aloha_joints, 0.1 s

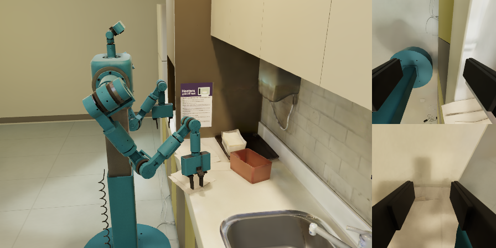R joints 120 -102 70 97 -7 -129 -93, 379 -348 44, 2 -10 -99, -93 -37 2, 43. L joints 66 104 -85 -119 18 142 -85, 279 412 70, 3 -1 -100, 100 -1 3, 72. Camera 125 -1769 884, 13 93 -34, 99 -14 0
[1.147, 1.811, -1.491, -2.084, 0.307, 2.479, -1.491, 1.00, 2.093, -1.775, 1.220, 1.686, -0.129, -2.258, -1.628, 0.60]

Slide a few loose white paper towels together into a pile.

[1.153, 1.814, -1.493, -2.084, 0.313, 2.480, -1.494, 1.00, 2.089, -1.776, 1.218, 1.687, -0.129, -2.247, -1.627, 0.60]
